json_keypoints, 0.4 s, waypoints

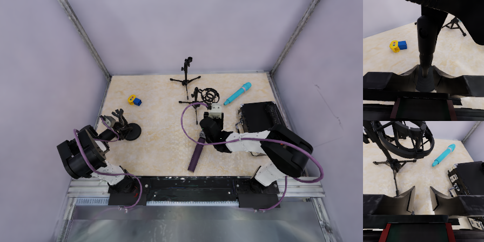R 334 -128 96, 94 -18 -31, -14 -98 14, 42. L 301 347 82, 76 -63 -14, -64 -77 3, 44. Camera -109 18 862, 49 4 -87, 1 -100 -4
{"right": {"points": [221.9, -106.2, 132.9, 338.5, -97.2, 92.1, 329.9, -157.8, 100.6]}, "left": {"points": [210.1, 423.1, 99.0, 281.0, 322.6, 82.5, 321.7, 371.8, 80.9]}}

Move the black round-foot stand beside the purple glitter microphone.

{"right": {"points": [275.0, -1.9, 99.8, 398.7, -4.6, 96.4, 382.5, -63.4, 98.3]}, "left": {"points": [210.2, 423.2, 99.2, 281.2, 322.7, 82.7, 321.7, 371.7, 81.1]}}
